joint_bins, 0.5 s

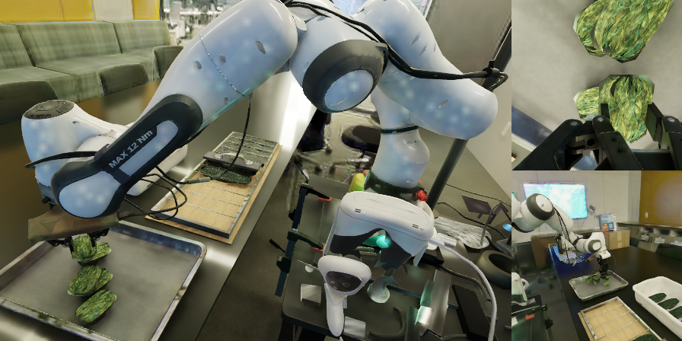R joints 56 61 -26 -79 23 138 66, 613 405 66, 12 -8 -99, 64 77 2, 38. Camera 123 716 586, 28 -82 -50, -92 -38 12

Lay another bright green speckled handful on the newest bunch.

128 94 125 74 128 152 89 1
